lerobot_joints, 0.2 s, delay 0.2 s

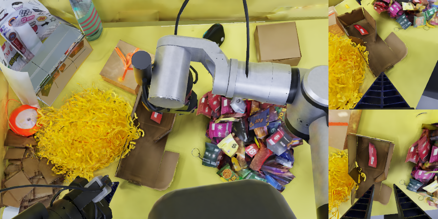R joints -78 -29 67 -87 -74 88 -4, 345 -20 125, 1 0 -100, -22 -98 0, 41. L joints 35 40 -6 -138 62 49 141, 192 137 99, 39 -63 -67, -85 -52 0, 0. Camera 146 26 1122, 20 -3 -98, -15 -99 0
{"right_j1.pos": -77.6, "right_j2.pos": -29.4, "right_j3.pos": 66.5, "right_j4.pos": -87.1, "right_j5.pos": -74.4, "right_j6.pos": 88.2, "right_j7.pos": -4.0, "right_grip.pos": 39, "left_j1.pos": 35.0, "left_j2.pos": 40.1, "left_j3.pos": -5.9, "left_j4.pos": -138.2, "left_j5.pos": 62.1, "left_j6.pos": 49.3, "left_j7.pos": 141.1, "left_grip.pos": 0}

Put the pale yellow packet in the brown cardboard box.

{"right_j1.pos": -74.3, "right_j2.pos": -39.8, "right_j3.pos": 67.9, "right_j4.pos": -103.4, "right_j5.pos": -75.2, "right_j6.pos": 88.5, "right_j7.pos": -15.5, "right_grip.pos": 40, "left_j1.pos": 35.0, "left_j2.pos": 40.1, "left_j3.pos": -5.9, "left_j4.pos": -138.2, "left_j5.pos": 62.1, "left_j6.pos": 49.3, "left_j7.pos": 141.1, "left_grip.pos": 0}
